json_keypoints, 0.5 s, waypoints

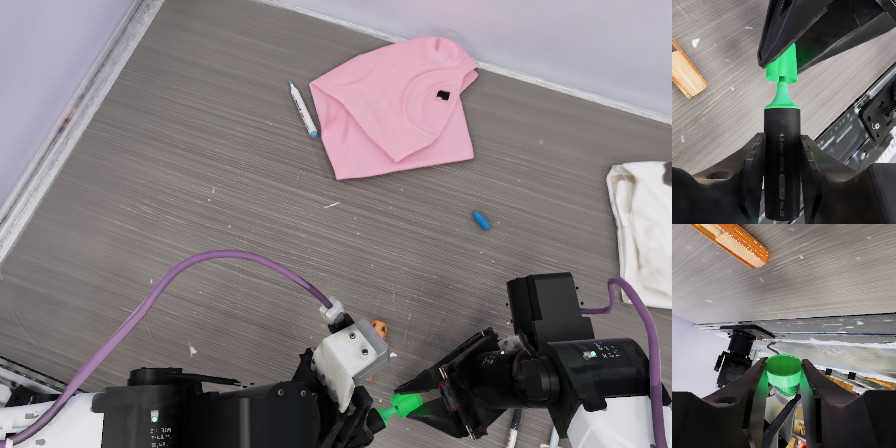R 194 -92 105, -16 49 -86, -68 -69 -26, 25. L 146 -41 129, 39 -68 -63, -52 -72 45, 26. Camera 148 -16 740, 32 12 -94, 34 -94 -1
{"right": {"points": [214.1, -151.1, 207.6, 209.6, -77.0, 110.7, 179.1, -107.9, 98.9]}, "left": {"points": [99.4, 40.2, 203.8, 134.2, -57.4, 139.0, 158.0, -24.6, 118.3]}}

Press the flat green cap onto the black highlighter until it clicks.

{"right": {"points": [241.8, -120.5, 212.7, 200.8, -85.7, 105.0, 187.8, -100.8, 106.9]}, "left": {"points": [92.8, 12.9, 208.4, 147.8, -58.1, 128.2, 160.6, -42.9, 126.0]}}
